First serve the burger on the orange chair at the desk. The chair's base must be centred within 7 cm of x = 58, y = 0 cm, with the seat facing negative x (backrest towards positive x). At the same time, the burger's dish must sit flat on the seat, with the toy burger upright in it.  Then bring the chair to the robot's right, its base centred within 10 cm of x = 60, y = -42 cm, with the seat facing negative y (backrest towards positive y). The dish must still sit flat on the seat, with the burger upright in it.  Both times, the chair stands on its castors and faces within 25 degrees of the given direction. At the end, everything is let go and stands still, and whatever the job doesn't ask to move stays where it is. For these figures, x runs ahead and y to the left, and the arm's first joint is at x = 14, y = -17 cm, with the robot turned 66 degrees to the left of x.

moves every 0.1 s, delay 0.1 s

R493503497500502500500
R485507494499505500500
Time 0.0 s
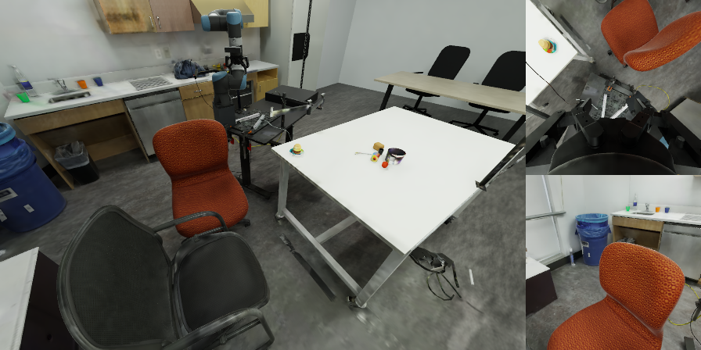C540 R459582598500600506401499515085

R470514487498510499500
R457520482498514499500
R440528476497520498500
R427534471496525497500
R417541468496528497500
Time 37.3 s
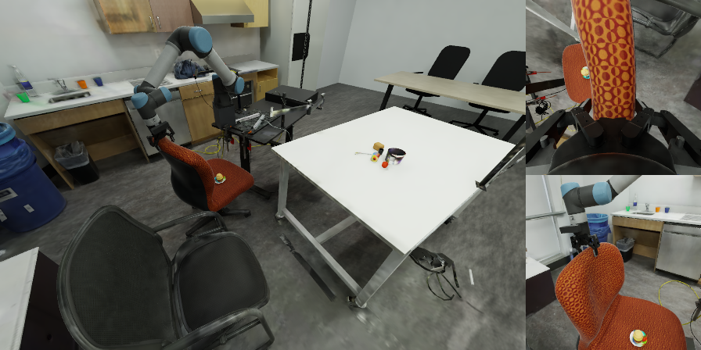C540 R357659506511598514437517425085

R503499498500498500500
R505499496500496500500
R510499492500493500500
R514499488500490500500
R520499484500486500500
R526499480500483500500
R534499477500478500500
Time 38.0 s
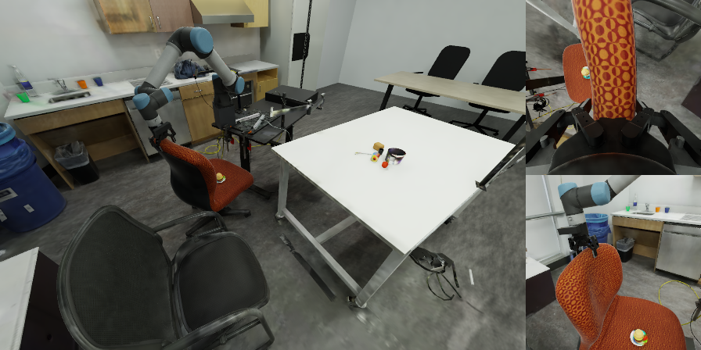C540 R360659503510598515444518419085

R540499475500475500500
R547499474500472500500
R552498474500470500500
R556498477500468500500
R558498479499467500500
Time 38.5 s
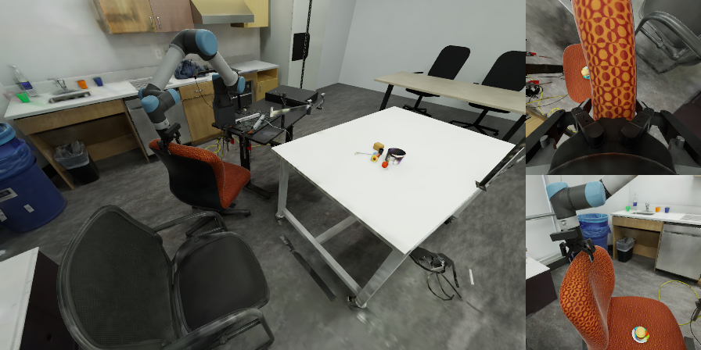C540 R374659496506598517468518407085

R560498483499467500500
R561498487499467500500
R561498491499467500500
R561498495499467500500
R561497500499466500500
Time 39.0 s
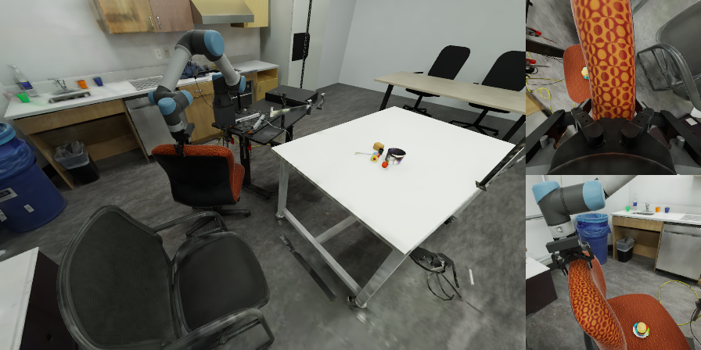C540 R392660493500598518501518402085

R561496503499466501500
R560495509499466501500
R559495514499467501500
R557495521498467500500
R554495527498467500500
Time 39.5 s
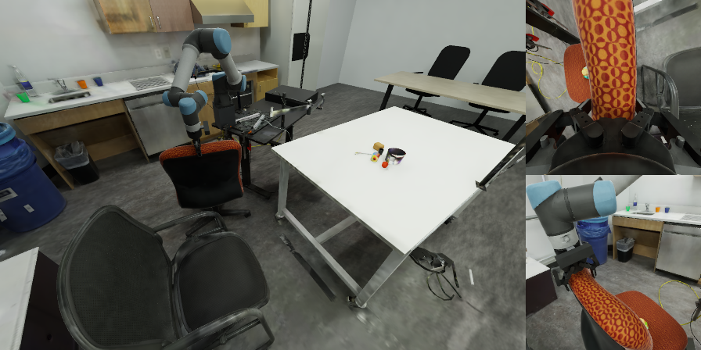C540 R411660496494598518535519408085

R550495534498467500500
R545495541499467500500
R537495549499467500500
R531494555499466500500
R519495563499467501500
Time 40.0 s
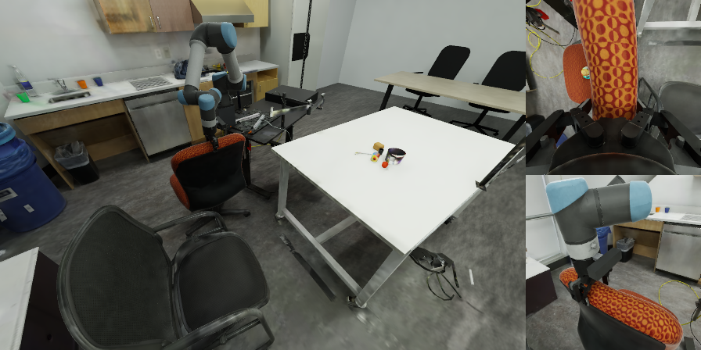C540 R425660508489598514564517425085

R508495569499467501500
R490495571499471501500
R474495571499474501500
R456495565499481501500
R443495559499486501500
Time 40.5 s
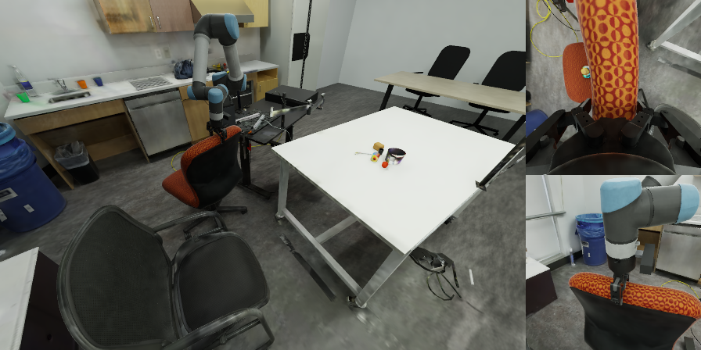C540 R426660527486599510583517446085

R432495551499492501500
R426495546499495501500
R422495542
R420495540
R419495537499501501500
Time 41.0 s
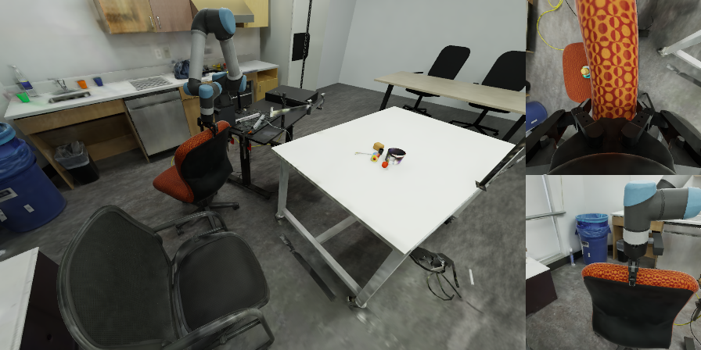C540 R405660544485599509588517455085

R418495535499503501500
R417495533499504501500
R417495532499505501500
R416495532499506501500
R416495532499506501500
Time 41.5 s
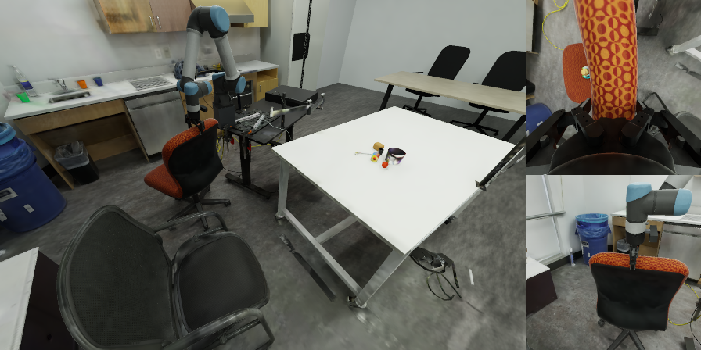C540 R381660555486599509586517452085

R418495532499506501500
R420495532499506501500
R427495531500506501500
R433495530500505501500
R442495527500504501500
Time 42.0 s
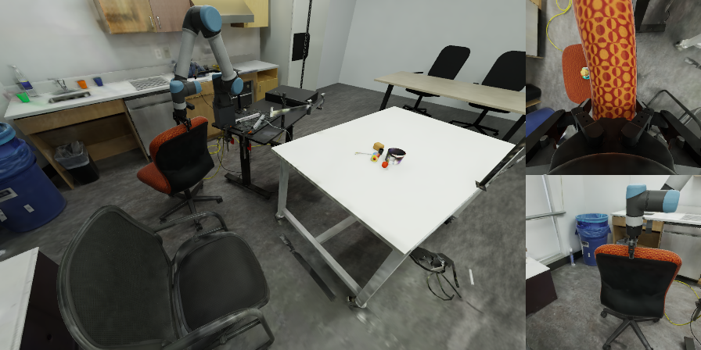C540 R359659564487599510583517447085

R450496524499503502500
R460496519
R468496516
R478497511
R485497507
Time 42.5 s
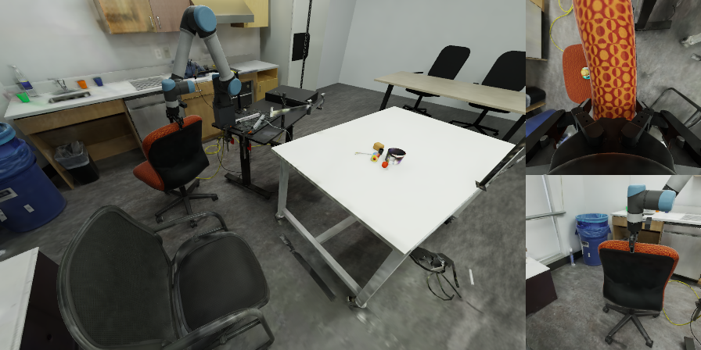C540 R347659571486599510582517445085

R490497504
R493497502
R495497501
R495497500
R496497500
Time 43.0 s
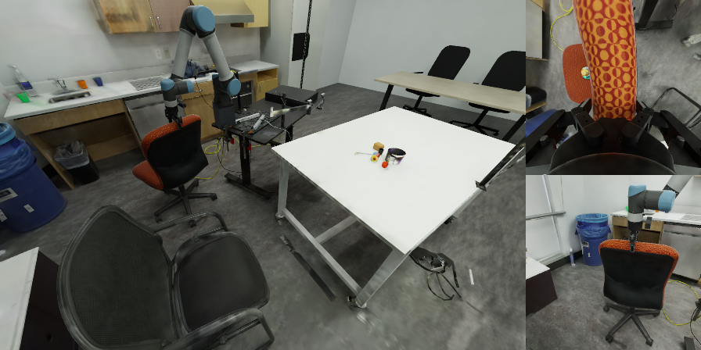C540 R346659572486599510581517444085

R496497500
R496497499
R496497499
R497497499
R497497499
R497497499
R498498499
R498498499
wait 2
